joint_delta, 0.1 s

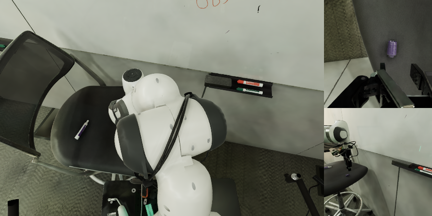R joints 8 22 9 -131 -10 154 45, 504 166 33, 1 0 -100, 33 94 0, 40. Camera 45 55 1009, 45 0 -89, 1 -100 0

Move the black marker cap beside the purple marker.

R500498500495500502500499
